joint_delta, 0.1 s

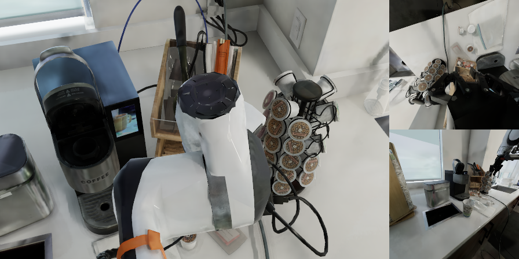R joints -9 -13 -6 -124 -9 127 3, 532 -167 306, 23 -17 -96, 26 96 -11, 44. Camera 157 -2 940, 62 -19 -76, -29 -96 1

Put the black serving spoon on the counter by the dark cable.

R506540515574488550521501
